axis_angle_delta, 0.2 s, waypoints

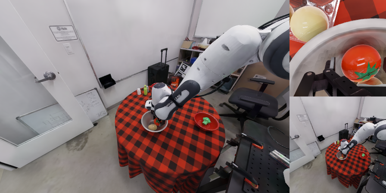R 637 87 24, 0 0 -100, -98 20 0, 77. Camera 364 440 643, 59 -51 -63, -68 -73 -5

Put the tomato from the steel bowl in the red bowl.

gripper: 3.7
